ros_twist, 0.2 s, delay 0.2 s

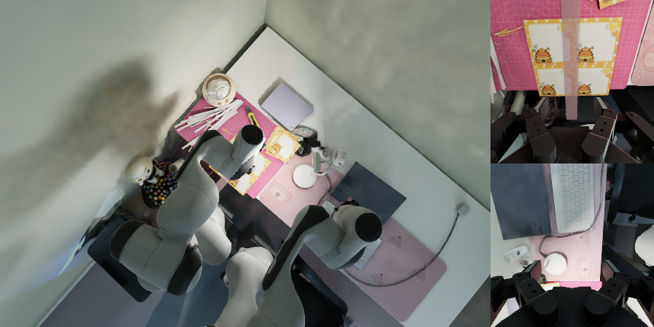R 332 -176 310, 1 1 -100, -100 0 -1, 85. L 254 194 131, -27 -1 -96, 0 -100 1, 65. Camera 207 111 1483, 5 4 -100, 65 -76 0

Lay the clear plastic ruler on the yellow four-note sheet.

right_twist: {linear: {x: 0.000, y: 0.000, z: 0.000}, angular: {x: 0.00, y: 0.00, z: 0.00}}
right_gripper: {position: 0.085}
left_twist: {linear: {x: -0.001, y: 0.001, z: -0.002}, angular: {x: 0.00, y: 0.01, z: 0.00}}
left_gripper: {position: 0.065}
